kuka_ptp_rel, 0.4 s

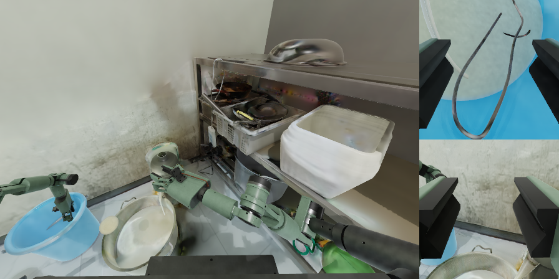R joints 138 -102 -129 -113 6 66 29, 435 182 741, 56 81 -16, 82 -57 -7, 35. L joints 50 43 -4 -29 -101 49 -113, 525 876 256, -7 24 -97, 85 52 7, 49. Torso joints 223. Base. Camera 102 -3 1123, 81 0 -58, -1 -100 -2

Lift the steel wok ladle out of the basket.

R: GRIP(37.5)
L: PTP_REL {A1 -2.76, A2 -9.51, A3 1.03, A4 -16.76, A5 5.67, A6 1.40, A7 -10.12}
L: GRIP(51.5)
